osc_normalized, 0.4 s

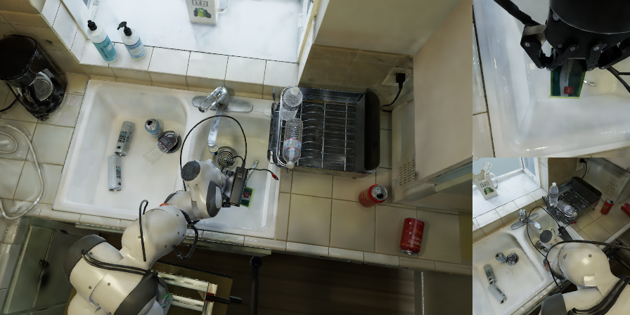R 426 -244 -38, 5 -38 -92, 100 -5 7, 58. Camera 175 -305 1289, 29 6 -96, 21 -98 0

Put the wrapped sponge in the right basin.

[-0.014, 0.070, -0.332, 0.051, 0.080, -0.067, 0.61]
